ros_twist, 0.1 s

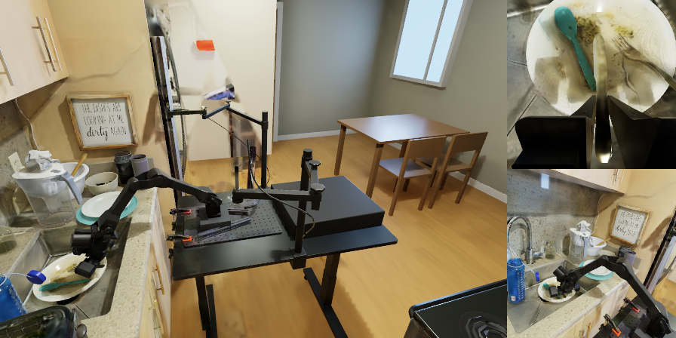R 524 132 78, 47 -13 -87, -27 -96 0, 11. Camera 62 1079 936, -21 -87 -45, -97 23 0

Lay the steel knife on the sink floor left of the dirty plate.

twist: {linear: {x: -0.003, y: 0.014, z: 0.019}, angular: {x: 0.00, y: 0.00, z: 0.00}}
gripper: {position: 0.000}
